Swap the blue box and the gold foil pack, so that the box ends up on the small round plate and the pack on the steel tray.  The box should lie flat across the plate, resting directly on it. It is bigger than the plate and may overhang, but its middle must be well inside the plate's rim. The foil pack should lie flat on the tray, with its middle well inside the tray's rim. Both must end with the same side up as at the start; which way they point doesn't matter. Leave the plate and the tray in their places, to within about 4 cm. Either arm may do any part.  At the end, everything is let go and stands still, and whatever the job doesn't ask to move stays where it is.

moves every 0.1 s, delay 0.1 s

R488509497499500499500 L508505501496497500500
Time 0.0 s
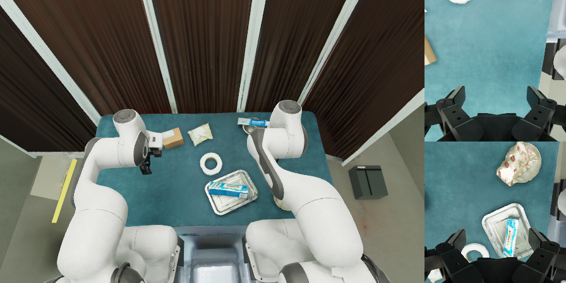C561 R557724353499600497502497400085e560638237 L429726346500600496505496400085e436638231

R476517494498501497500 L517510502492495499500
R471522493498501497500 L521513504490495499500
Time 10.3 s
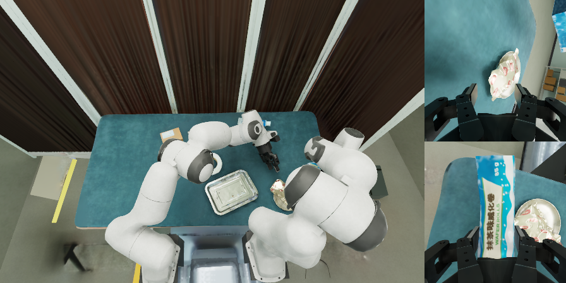C561 R627763335493596474404486476045e567631279 L577778360543562435535422448053e473680330

R509501501499503500490
R507500500500503500490
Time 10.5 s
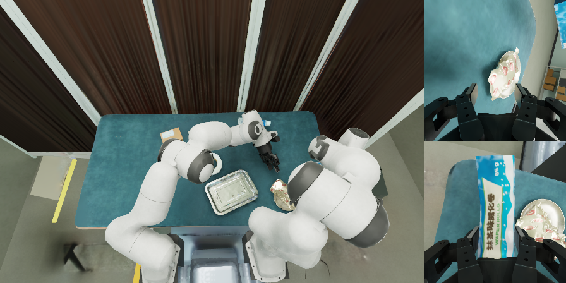C561 R629763335492596473403486479045e569631281 L578778359543563435535422448053e473680330

R509500500
R509500500500503500490
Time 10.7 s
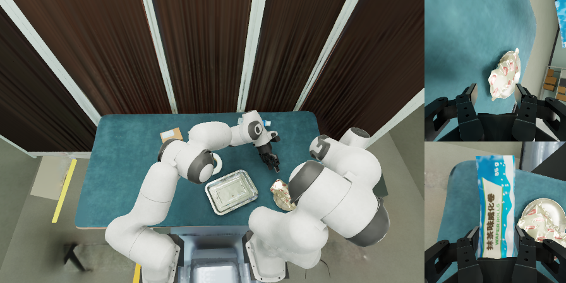C561 R630763335492596473403486480045e569631281 L578778360543563435535422448053e473680330

R508501501
R507500501500502500490
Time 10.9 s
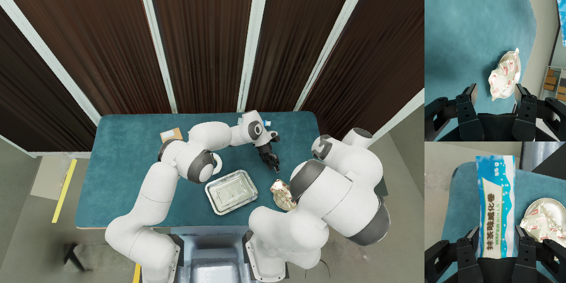C561 R632763335492596473403486482045e570632282 L578778360543563435535422448053e473680330

R505500500
R502500500
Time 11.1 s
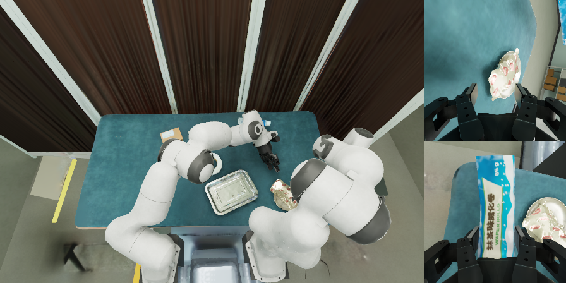C561 R633763335492596474402487483045e570632282 L578778360543563435535422448053e473680330

hold
hold
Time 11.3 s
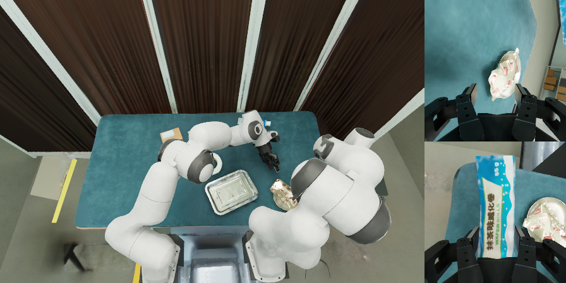C561 R633763335491596474402487483045e571632282 L578778360543563435535422448053e474680329

L505510490
L511520480
L516526473
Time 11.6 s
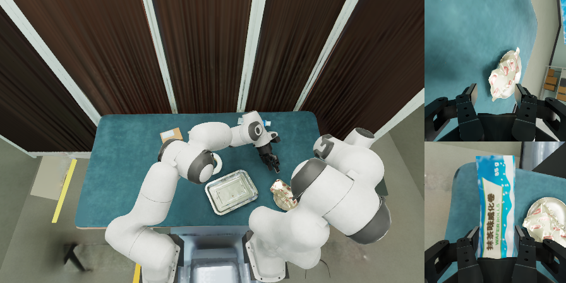C561 R633763335491596474402486483045e571632282 L579782356542563435535423448053e475681329

L517523476
L513512483
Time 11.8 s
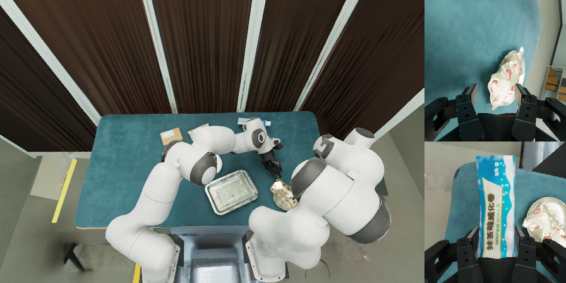C561 R633763335491596474402486483045e571632283 L583787350542563435535423447053e477682328

L511505485
L509502487
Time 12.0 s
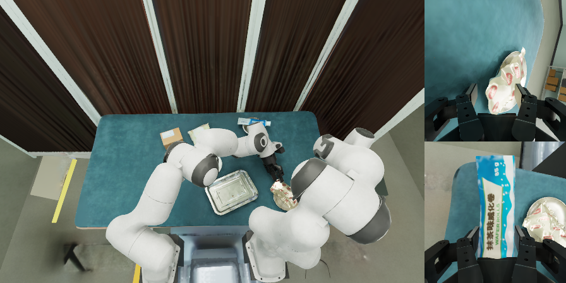C561 R633763335491596474402486483045e571632283 L585788347542563435535422447053e478683328

L508502487
L504501494500500499486
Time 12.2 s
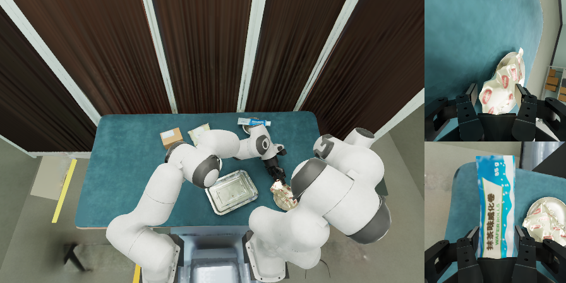C561 R633763335491596474402486483045e571632283 L587789345542563435535422447053e479683327

L501500499500500499486
L499499503500500500474
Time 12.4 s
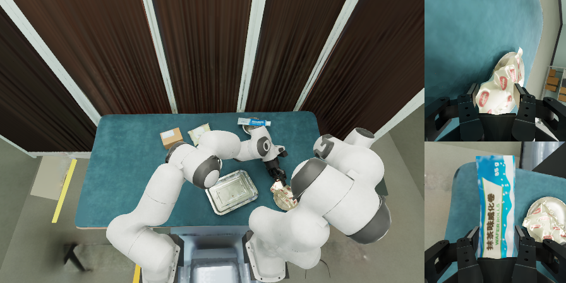C561 R633763335491596474402486483045e571632283 L587789344542563435535423447041e479683327

L499498503499500500483
L499496502499501500462
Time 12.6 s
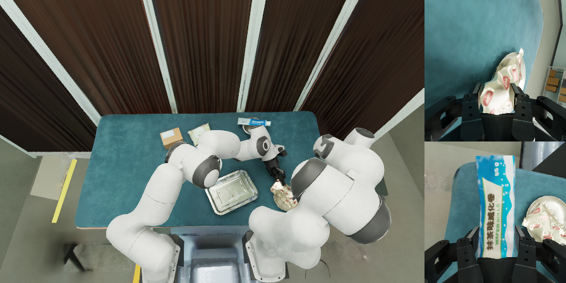C561 R633763335491596474402486483045e571632283 L587789345542563435535423447032e479682327

L499494503500501500468
L499491501500500500477
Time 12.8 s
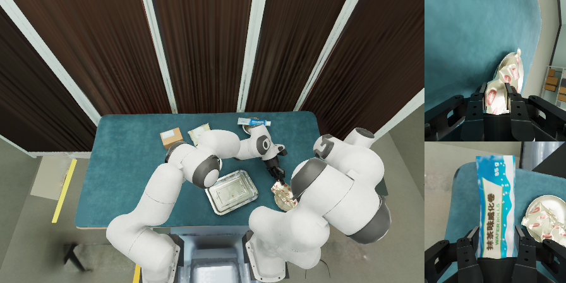C561 R633763335491596474402486483045e571632283 L587787345542562434534422448018e479682327

L499489500500500500482
L499482498500500500485
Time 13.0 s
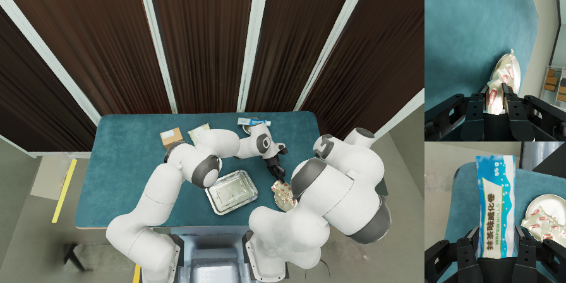C561 R633763335491596474402486483045e571632283 L587784345542563435534422447014e478680326

L500473497500500500486
L501461496500500500488
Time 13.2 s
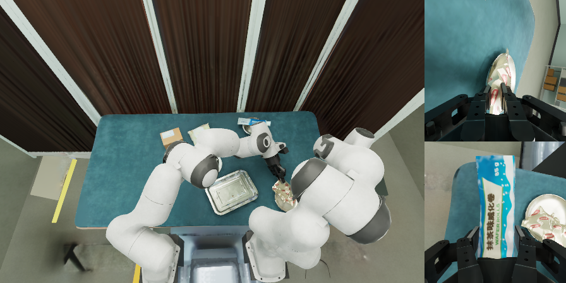C561 R633763335491596474402486483045e571632283 L587779345542563435534422447008e477677325

L502455495500500500492
L502448494499500500493
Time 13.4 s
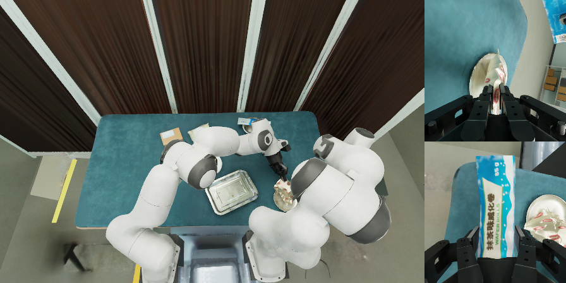C561 R633763335491596474402486483045e571632283 L588770344542563435534423447008e476672323

L502445494499500500493
L501467496
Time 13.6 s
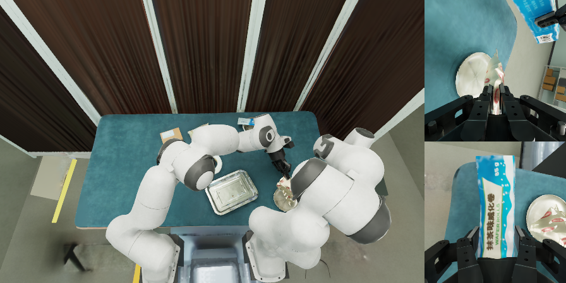C561 R633763335491596474402486483045e571632283 L588758343542563435535423447007e474667320

L500491499
L500508500
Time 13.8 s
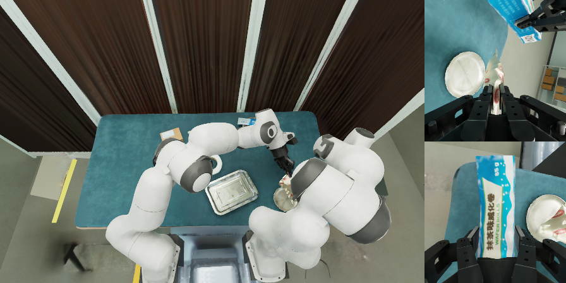C561 R633763335491596474402486483045e571632283 L588755343542563435535423447007e474665320

L501504500
L502496500
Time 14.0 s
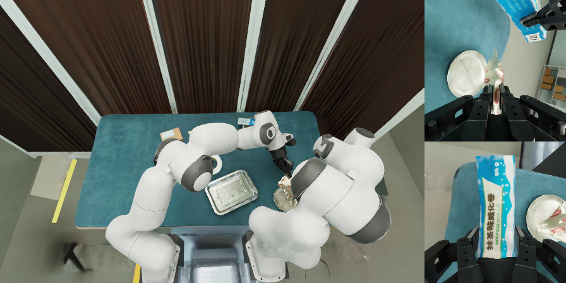C561 R633763335491596474402486483045e571632283 L588757343542563435535422447007e474666320

L501496500
hold
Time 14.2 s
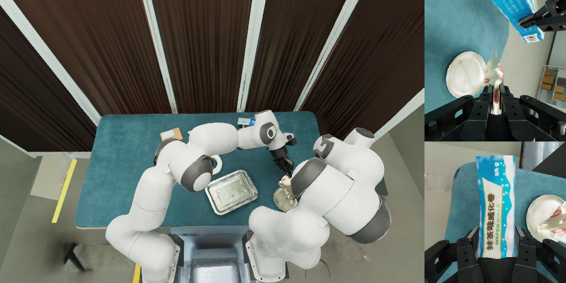C561 R633763335491596474402486483045e571632283 L588756343542563435534422447007e474665320

hold
hold
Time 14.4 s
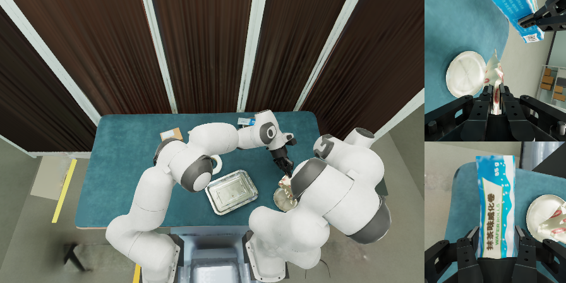C561 R633763335491596474402486483045e571632283 L588756343542563435535422448007e474665320

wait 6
R485500499 L486502500500503500493
R470500499 L471504500500507500493
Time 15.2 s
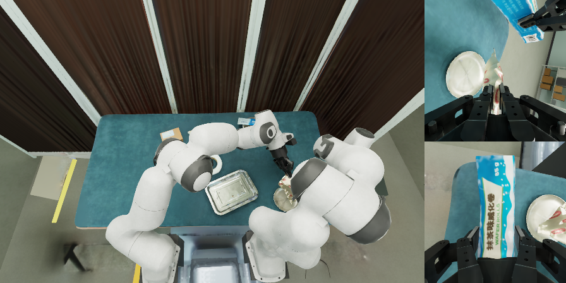C561 R632763335491596473402486483045e570632282 L587756343542562434533422447007e473665320

R459499498 L459505501501508501493
R475498499 L474501501501505501493
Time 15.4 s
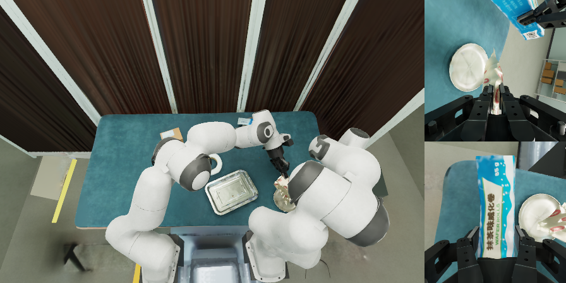C561 R623763335491596473403486483045e567631279 L579758343537563431530422445007e471664320

R479501497 L477501498501505500493
R474504495 L473504497501507500493
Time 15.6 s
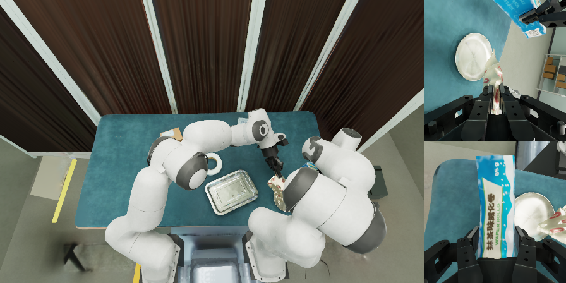C561 R620763334491596473402486483045e564631276 L576757342535563431528422444007e469662320

R461505494 L460506501500508501493
R475501496 L473502503500505501493
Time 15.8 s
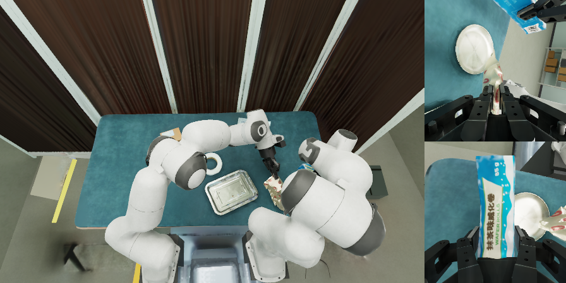C561 R612764333491596473403486483045e562630274 L567759342531563429525422442007e467661320

R480504494 L477501500500505500493
R478510490 L473503497501507500493
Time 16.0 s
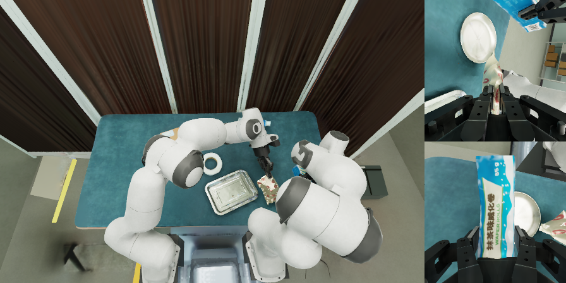C561 R609764332491596473402486483045e560630271 L564759343529563428523422442007e466660320

R466514486 L461504499501508501493
R477508491 L474502503501505500493
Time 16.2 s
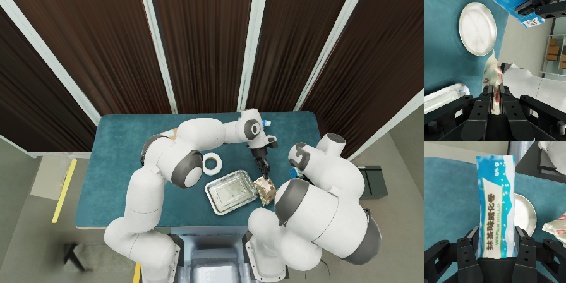C561 R602768329491596473403486483045e558630269 L556760342524563426520422440007e464659320

R485511493 L477502500501505500493
R485518493 L472504497501507501493
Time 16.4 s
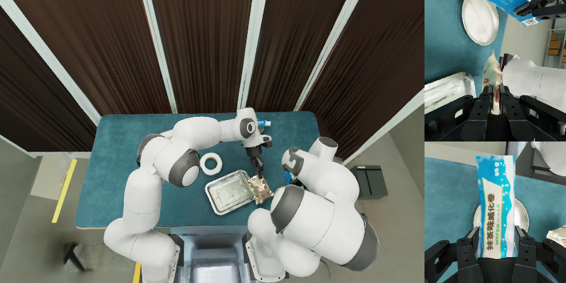C561 R599768328491596474402486483045e557630268 L553760342522563426517423439007e463658320

R477527489 L460505499500508501493
R485517494 L474501502500504500493
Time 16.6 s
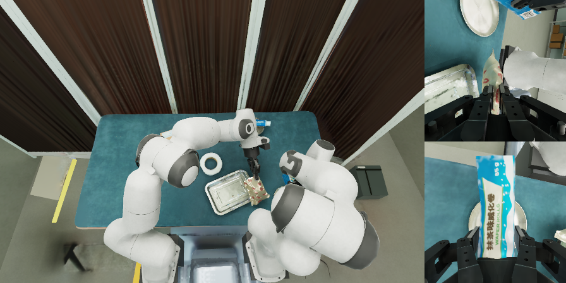C561 R594774325491596473403486483045e558630269 L545761342517563425514423438007e461657319

R496515499 L477502501500505500493
R502520501 L472504498501508500493
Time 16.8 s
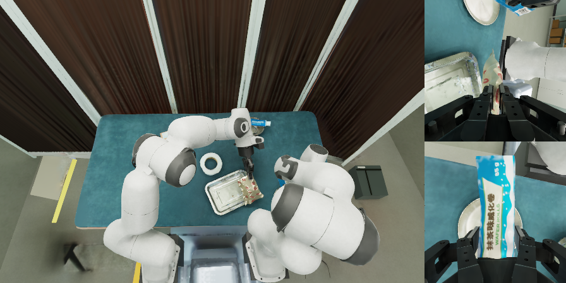C561 R593776325491596474402486483045e559630271 L541762342516563424512422438007e460656319

R500530499 L461505499501509501493
R500519499 L474502502501504500493
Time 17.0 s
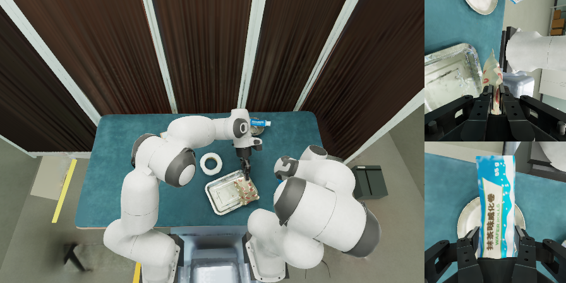C561 R593783325491596473403486483045e562630276 L533763342510564423508423437007e459655319

R502510500 L478507501501504500493
R502508500 L476514499501506500493
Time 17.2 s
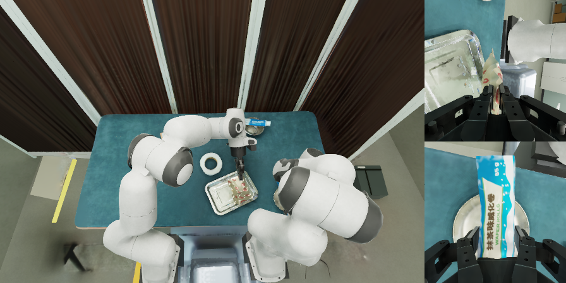C561 R593784325491596474402486483045e564631280 L530763342509564424506423436007e457654319

R501512499 L472516500500506501493
R501509499 L484519503
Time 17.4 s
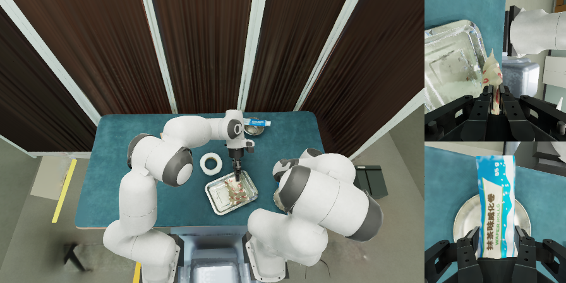C561 R593787325491596473403486483045e565631282 L523767342505564423504423437007e457655319

R501501500 L497523505
R501498500500500500540 L501526506
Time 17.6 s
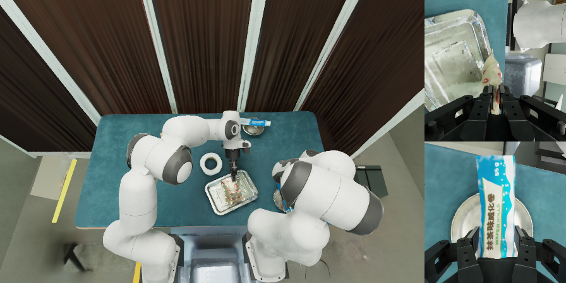C561 R593788325491596474402486483045e566631284 L523771343505564423504423436007e457657321

R501498498500500500540 L499524509
R501497499500500500540 L498518511
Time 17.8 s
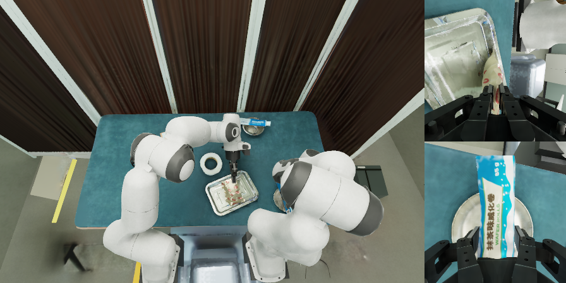C561 R593787325491596473402486483052e566631283 L523776344505563423504422437007e458659324

R500497499500500500533 L498518510
R500485499500500500525 L499519509
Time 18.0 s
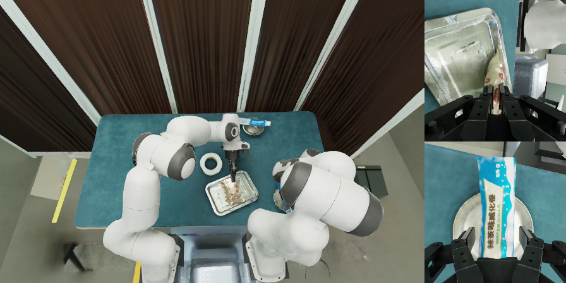C561 R593787325491596473402486483068e565631282 L523778346505563422504422437007e459662325

R500474499500500500517 L499520508
R499463499500500500509 L498519507
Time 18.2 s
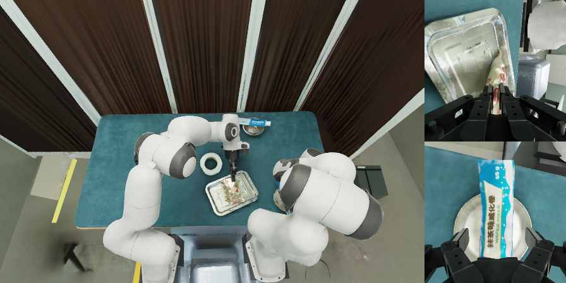C561 R593782325491596473402486483085e562631277 L523781347505563422504422437008e459664327

R498463499 L498518506
R498468499 L499516505
